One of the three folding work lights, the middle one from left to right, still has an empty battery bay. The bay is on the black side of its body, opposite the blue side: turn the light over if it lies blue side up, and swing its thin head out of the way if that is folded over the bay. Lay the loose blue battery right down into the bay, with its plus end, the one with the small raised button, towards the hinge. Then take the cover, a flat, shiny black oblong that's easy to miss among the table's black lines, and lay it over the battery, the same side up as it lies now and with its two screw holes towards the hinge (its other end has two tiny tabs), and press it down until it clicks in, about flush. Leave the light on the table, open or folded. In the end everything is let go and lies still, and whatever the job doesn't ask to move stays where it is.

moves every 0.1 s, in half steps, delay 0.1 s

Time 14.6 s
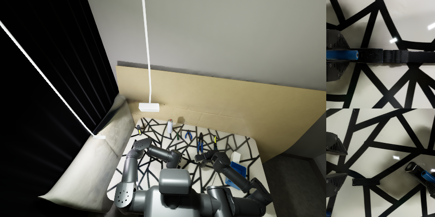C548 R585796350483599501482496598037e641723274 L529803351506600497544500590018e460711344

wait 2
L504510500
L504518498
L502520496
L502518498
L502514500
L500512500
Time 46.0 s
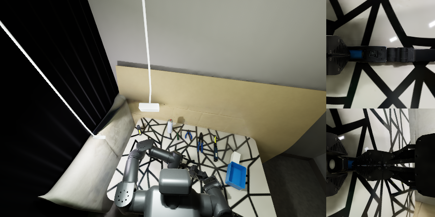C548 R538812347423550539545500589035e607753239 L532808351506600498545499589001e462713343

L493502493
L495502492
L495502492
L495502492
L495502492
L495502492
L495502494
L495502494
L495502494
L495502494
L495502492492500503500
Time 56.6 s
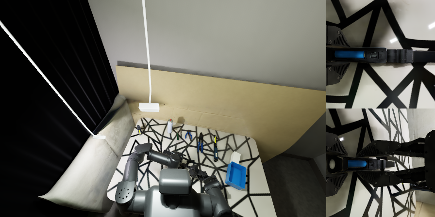C548 R538811347421550537545505589035e607754240 L531805350505600496545501589028e459722340

R503494506467500515490 L503490508
R503494508471500513490
R503494508479500510490
R501496508490500505490 Le504486504
R501496506 Le504486504
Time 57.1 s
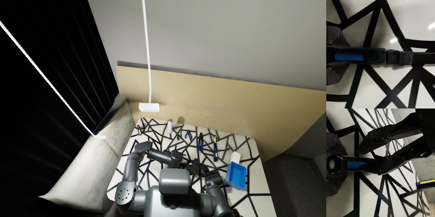C548 R538811347416548525543530585035e607756246 L531804350505600497545501589028e460719342

R498498502512500497490 L500498504
R498500500521500492490 L500504498
R495502492525500489490 L499508494
R493502491529500487490 L500506498
R493502491525498487490 L500508498
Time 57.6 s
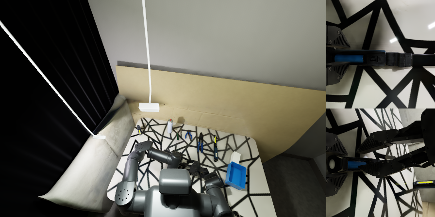C548 R539811348420550534545511589035e607755242 L531804351505600497545500589028e460718342

R493504491519498490490 L500512498
R493502493512500495490 L500514498e504494502
R495502494506500499490 L500510500e504492502
R495502494 L503502506
R496502496
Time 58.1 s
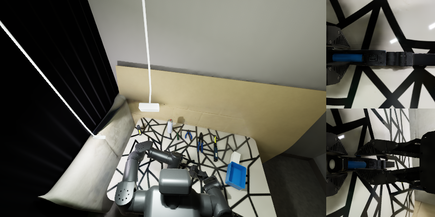C548 R538811347423550539545499589035e607754239 L531807350505600497545501589028e460718342

R496502496
R496502496
R498502496
R498502496
R498502496
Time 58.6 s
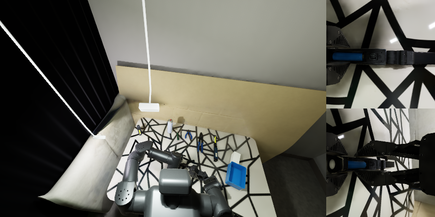C548 R538811347423550539545499589035e607754239 L531807351505600497545500589028e461717342

hold
hold
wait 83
L500500502502500500478
L502500504502500500478
L502502502500500500484
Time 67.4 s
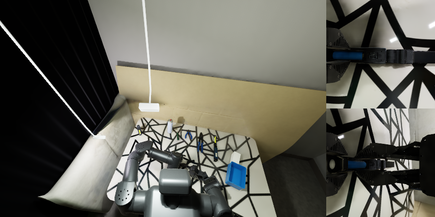C548 R538811347423550539545499589035e607754238 L531807351505600498545500589016e461717342

L500506502
L498506502
L500504500
hold
hold
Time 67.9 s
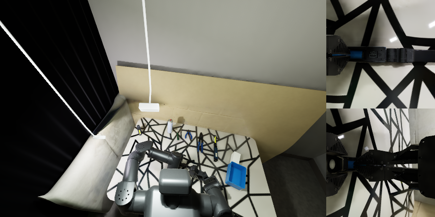C548 R538811347423550539545499589035e607754238 L532807351505600498545500589002e461717342

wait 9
L500502500
L500504500
L500506500
L500506500
hold
hold
hold
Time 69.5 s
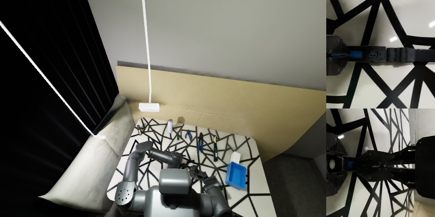C548 R538811347423550540545499589035e607754238 L532808352506600498545499589002e461718342

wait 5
L498502496
L498502496
L495502494
L495502494
L495502494
L495502494
L493502493
L493502493
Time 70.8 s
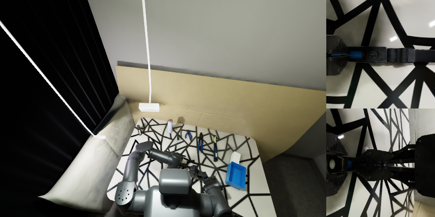C548 R538811347423549539545499589035e607754238 L532808351506600499545499589002e461718342

L495502492
L495502494
L496502496
L496502496
L496502496
L496502496
L498502496
L498502496
L495502494
L495502494
L495502492
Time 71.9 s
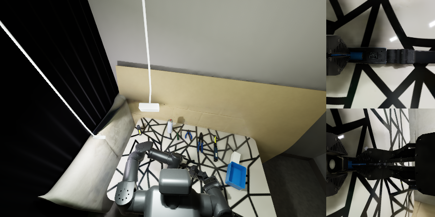C548 R538811347423549539545499589035e607754238 L532808351506600498545499589002e461718342

L495502494
L495502494
L496502496
L498502496
L498502498
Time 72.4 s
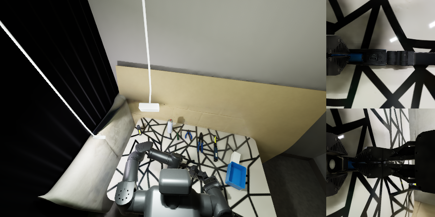C548 R538811347423549539545499589035e607754238 L531808350506600498545499589002e461718342

L498502498
L498502498
L498502498
L498502498
L498502498
L498502498
L498502498494500503500
L498502498489500507500
L496502500483500510500
L498502502481500510500
L496502504481500512500
L496502504481500512500
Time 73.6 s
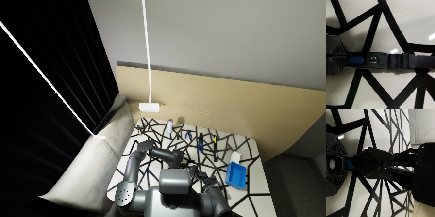C548 R538812347423549539545499589035e607754238 L531808349498598482545517588001e465715342

L497502506491500507500
L499502508
L499502508
L499502508
L499502508
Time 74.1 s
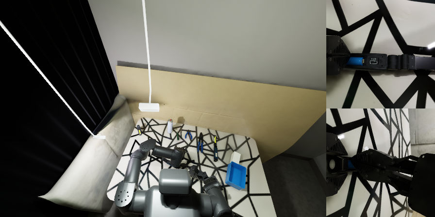C548 R538812347423549539545499589035e607754238 L531808348495597477544523587001e468713342

L499502508
L499502508
L499502508
L496498504
L496496502
L496492502
L496488502504500498500
L501486506512500495500
L503488508517500492500
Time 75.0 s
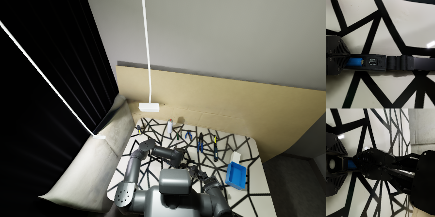C548 R538811347423549539545499589035e607754238 L530807349496598481544519588001e466714342

L507492507517500490512e478518498
L505496506515500490513
L506500503515500490524
L507500505517500490518
L504500502509500493512
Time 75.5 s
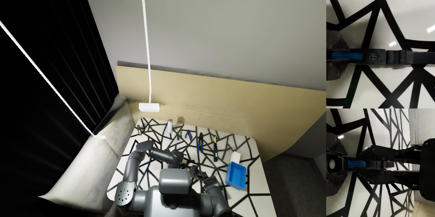C548 R538811347423549539545499589035e607754238 L531806351503600495545503589019e462717342

L502500500502500498505
L502498504
L502498504
L502496504
L502496504
L502498504
L500498502
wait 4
L500498502500500500478
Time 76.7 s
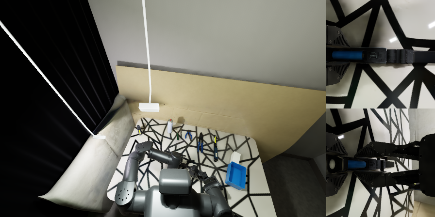C548 R538811347423549539545499589035e607754238 L531807351505600498545500589028e461718342

L500498504500500500478
L500502502498500500483
L502506502
L500506502
L500506498
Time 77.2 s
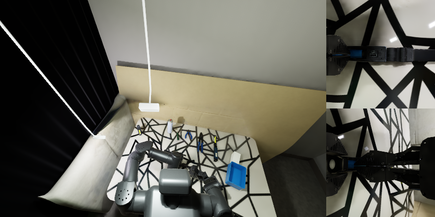C548 R538811347423549539545499589035e607754238 L532807352505600497545500589002e461718342

L500504496
L500504496
L500504498
L500504498
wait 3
L500502498
L500504498
L500504498
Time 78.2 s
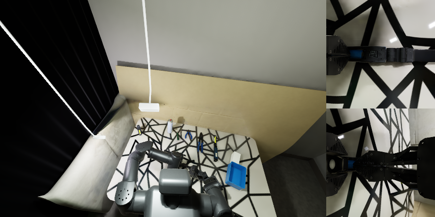C548 R538811347423549539545499589035e607754238 L532808351505600497545500589001e461718342

L500504500
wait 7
L498502498
L498502496
L497502494
L497502494
